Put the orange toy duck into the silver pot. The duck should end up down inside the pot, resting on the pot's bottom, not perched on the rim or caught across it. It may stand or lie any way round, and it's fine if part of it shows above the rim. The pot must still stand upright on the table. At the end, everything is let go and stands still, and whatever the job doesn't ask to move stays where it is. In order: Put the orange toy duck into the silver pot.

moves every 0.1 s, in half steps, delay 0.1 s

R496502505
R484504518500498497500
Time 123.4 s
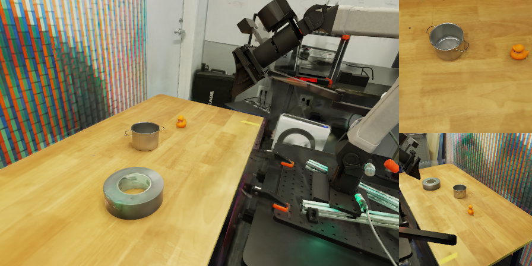C526 R530545416434569529542502591074

R466512537501496496500
R448526561500492490500
R437548581498488486500
R429564597499486484500
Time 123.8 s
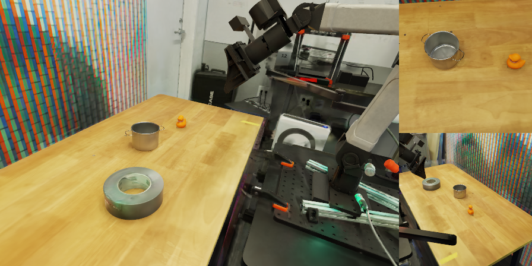C526 R523546424435570529541501591074

R427576610498482486500
R431590621498480486500
R439604627499478489500
R450614626497478490500
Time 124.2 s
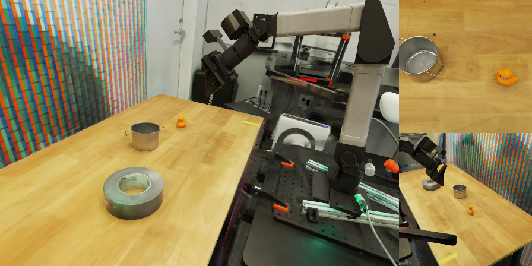C526 R511559445438574525536498593074

R462620617496478492500
R473618606496478495500
R482608588496480495500
R491592567497484498500
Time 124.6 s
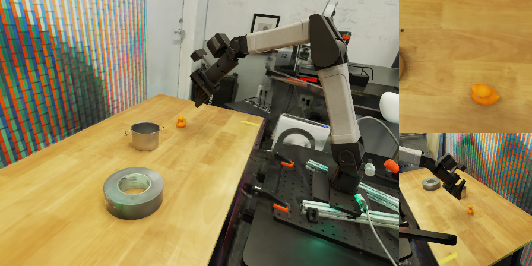C526 R506576465439577520530499596074

R494566541498486499500
R498542519497490498500
R498526506497492498500
R499522502496494499500
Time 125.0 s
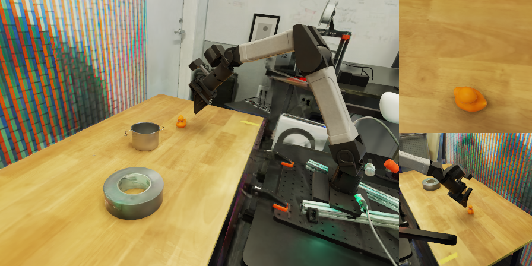C526 R505581470438576518525498597074

R504528498494496498500
R507532498494498495500
R508532499494498495500
R508530499494500495500
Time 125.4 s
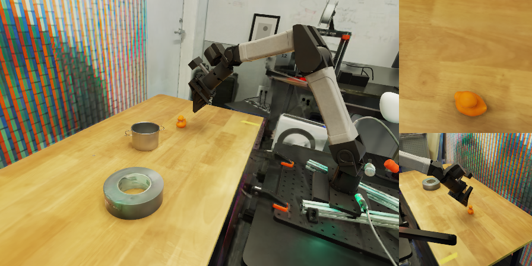C526 R504582470437576517524498597074

R507522501
R506510499
hold
hold
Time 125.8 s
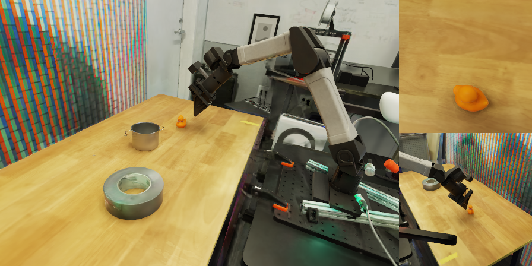C526 R505585470439577515524500597074

hold
R482506504500500500486
R461514508502500501486
R443526511
R443534509
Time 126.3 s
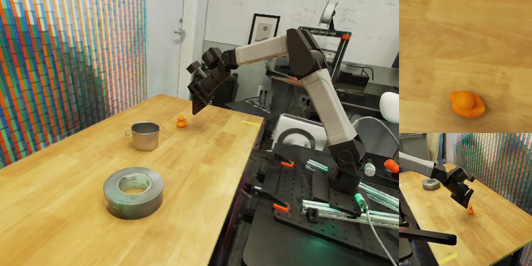C526 R501586473438577516524499597062

R453526499
R460522496
R466516501
R468516505
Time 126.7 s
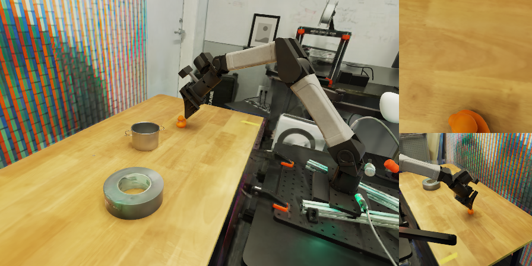C526 R495590474437577514522500598060

R474520500
R478520498
R481518495
R482516496
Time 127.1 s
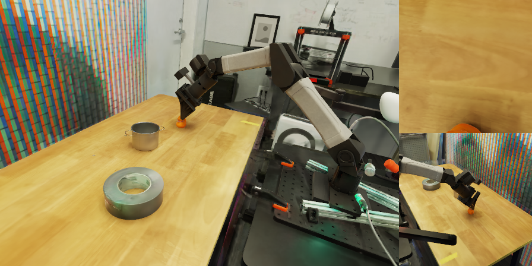C526 R492593475437576515522499597060

R482514496
R481516498
R485512496
R489510494
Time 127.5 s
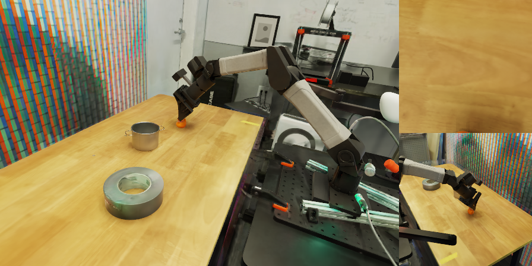C526 R490595476437576515522499597060

R493506492
R492504494
R492504494
R492504494500504497460
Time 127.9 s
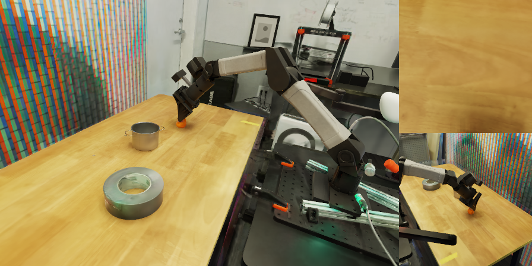C526 R490595476437577515523499597060

R495504494500502497460
R496504495500502500460
R500504500500502500473
R503504502500502500473
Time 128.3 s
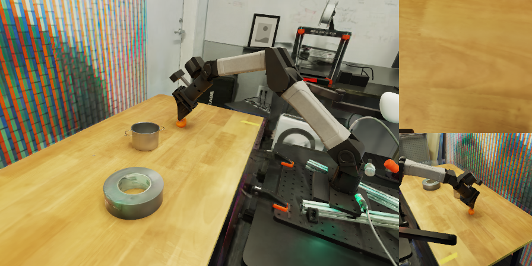C526 R488595475438577516524499597028

R503504500498500499473
R503504500
R503504500
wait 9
R495480496503498502490
R491458495505498506490
R479422478508500509490
R467386461510500513490
R454360436512500514490
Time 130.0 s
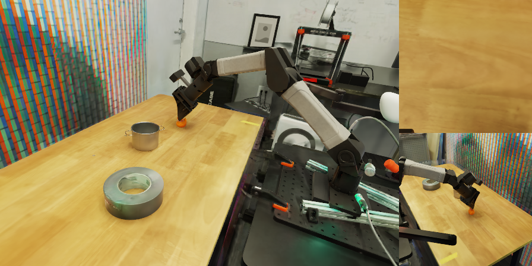C526 R488595473439578515524500597028

R458364452512500517490
R458352450514504518490
R467366451511506516490
R471374452509508515490
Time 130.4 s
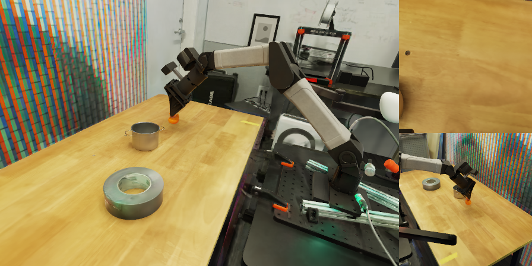C526 R481585461437576513520500598028

R470376451509508515490
R465374445511508516490
R464376442511508516490
R467378441509508517490
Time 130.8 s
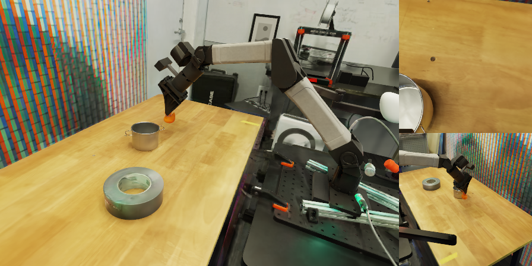C526 R477581451438577512520501598028

R473386441508510516490
R477392444506510515490
R484400465507510513490
R485408471507510513490
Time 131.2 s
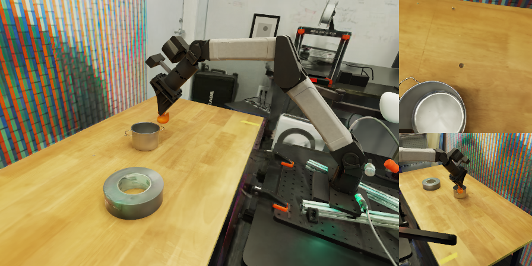C526 R473577440439578511520501598028

R484412475509510515490
R488418476507508513490
R488418476507508513490
R490420480507506513490
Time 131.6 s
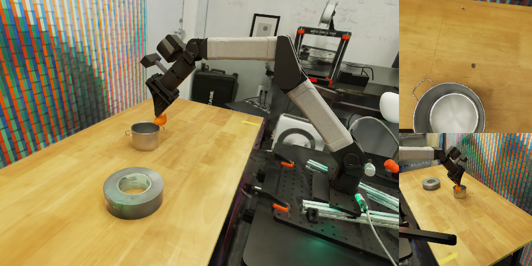C526 R471576433440579512521501598028

R490418487506506515490
R490420490506506515490
R489420491508508516490
R490422490509506515490
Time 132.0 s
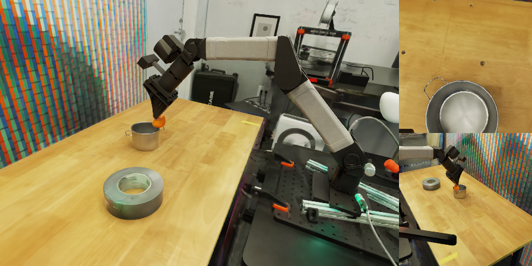C526 R471576430441580512521502598028

R490426487507506513490
R491426493507506513490
R493424499506506515490
R492424507508506516490
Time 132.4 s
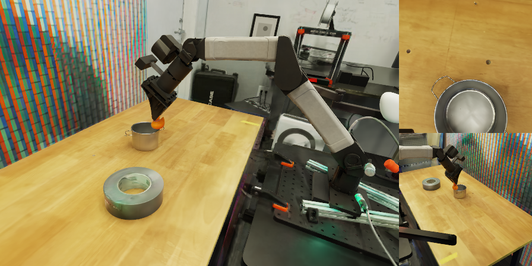C526 R470576428442580512522502598028

R494426508508506516490
R494426508508504516490
R494426508508504516490
R495430506506504515490
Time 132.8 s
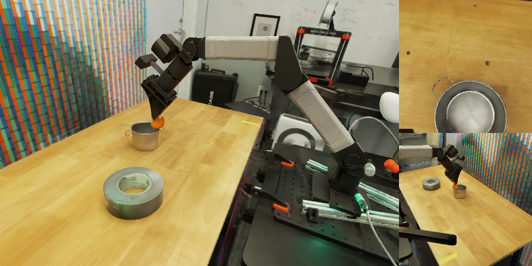C526 R470574428441580513523501597028

R494444505506504512490
R495466504504502508490
R496492502
R498508499
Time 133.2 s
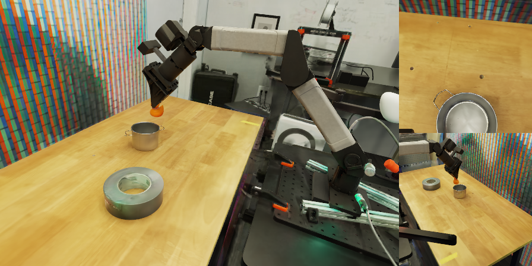C526 R469566429436575516524500597028

R500510497
R500510497
R500510497
R500510497
R500510497
R500510500
R500510500
R500510500
R485528506500500500490
R470546509500500503490
R460572512
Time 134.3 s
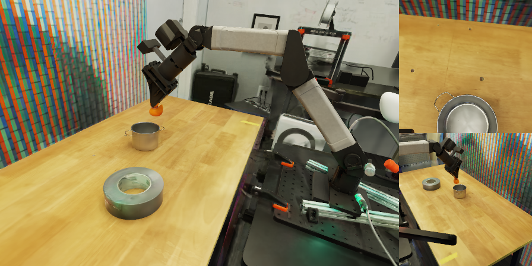C526 R467565429434573517524499597028

R460596512500500497490
R467606510
R474598508
R481574505
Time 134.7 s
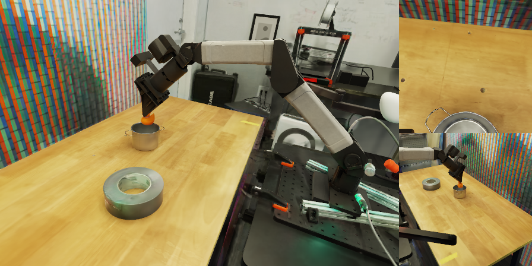C526 R461579431433573517524499597028

R486562505
R489554504
R489552504
R493554502
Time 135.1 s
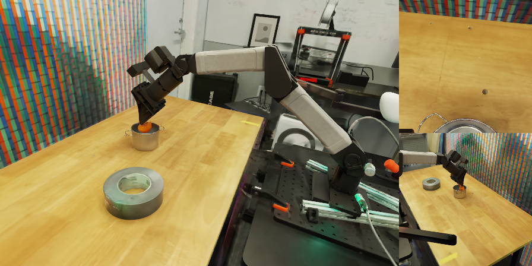C526 R459584432433572517524499597028

R496556502498500493490
R500550500498500493490
R499544502
R497538500
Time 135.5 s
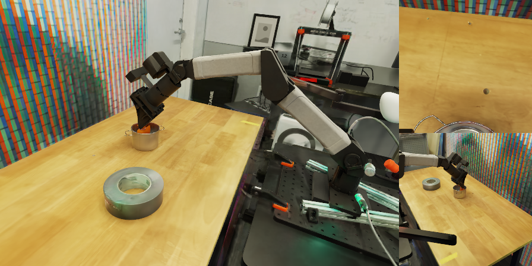C526 R458588432434573517524499597028

R497542500
R500548500
R503546500498500493490
R504544498498500493490
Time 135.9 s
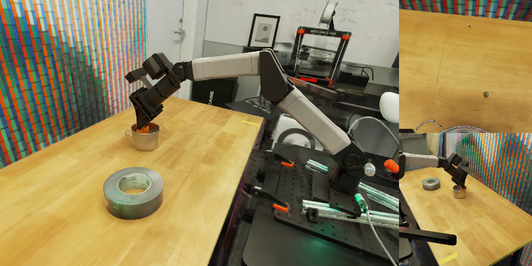C526 R457588433433572517524499597028

R504542498498500493490
R504538498498500493490
R504536498498500493490
R504534498
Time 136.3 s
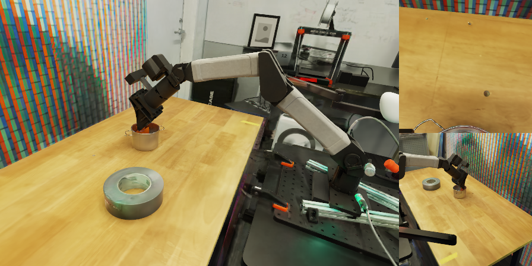C526 R457590433433572517524499597028

R504528498
R503514500
hold
hold
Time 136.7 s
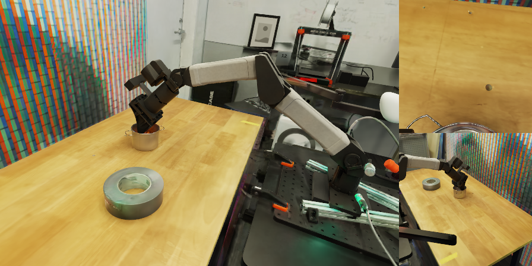C526 R458594432435574516524499597028

hold
R500498500500502500515
R500496500500500500515
R500496500502500501514
hold
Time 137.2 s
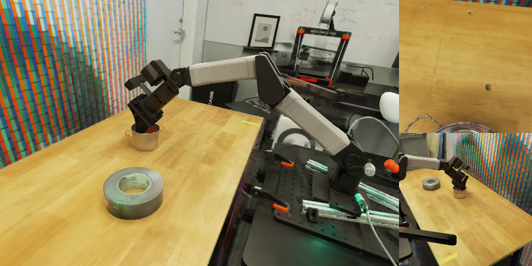C526 R458594432435574517524499597042

hold
hold
hold
hold
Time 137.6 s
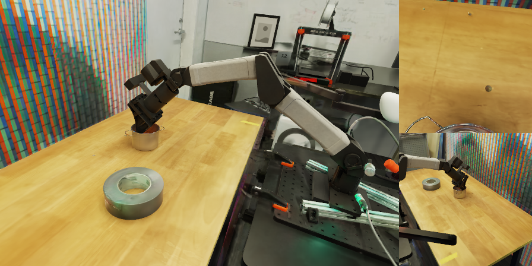C526 R457593432434574517524499597040

R502478501500500503500
R500452500502500507500
R504404498503500512500
R511358496505500516500
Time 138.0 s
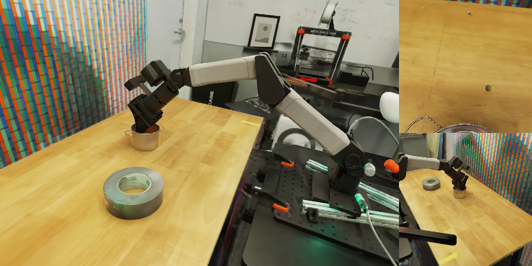C526 R458594432435574517524499597040

R537330488503500510500
R530356491503500510500
R541368486502500504500
R549408482498500496500
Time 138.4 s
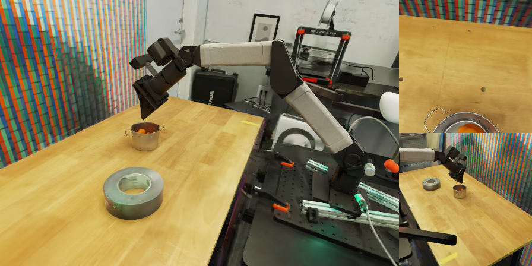C526 R463574430433573517524499597040

R555426482496500492500
R527432491500500503534
R510436497502500507534
R503446500503500510519
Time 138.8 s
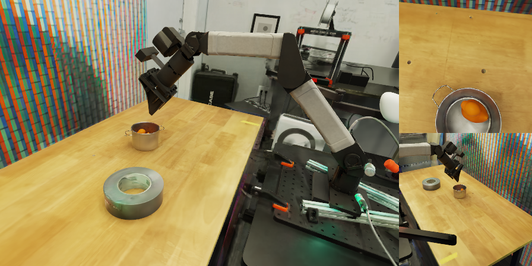C526 R470570428438577516524500597076

R503456500502500507500
R501458498502500507500
R500458500502500507500
R500460500502500507500
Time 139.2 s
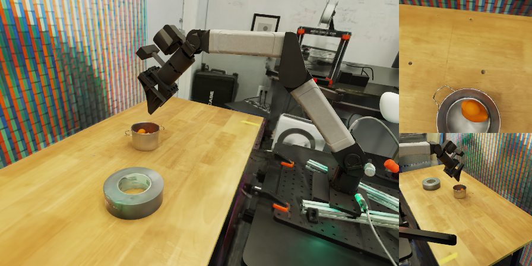C526 R470569428439577516524500597074

R499464502502500507500
R497472500502500507500
R499486502
hold
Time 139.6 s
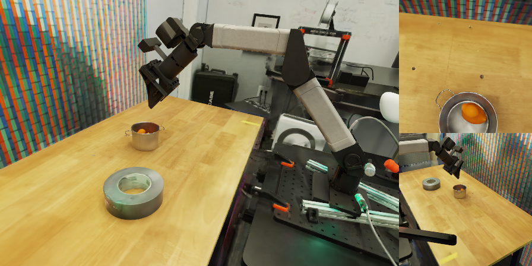C526 R470563428436575517524499597074

R499508502
R499512502
R499510502
R499510502
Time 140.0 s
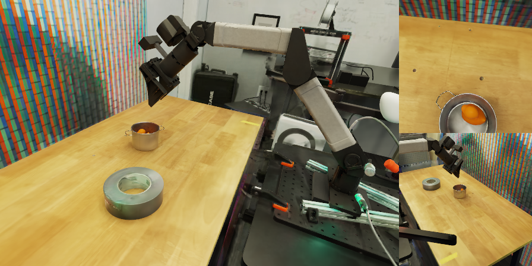C526 R470563428435574517524499597074

R500512500
R500512500
R500512500
R503512500
R501512498
R501512498
R503512500
R503512500
R503512500
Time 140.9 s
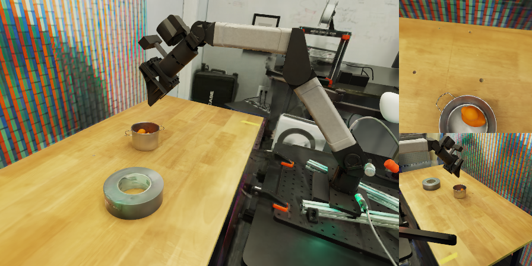C526 R470563428435574517524499597074

R501510498
R500506500
R500506500
R500504500
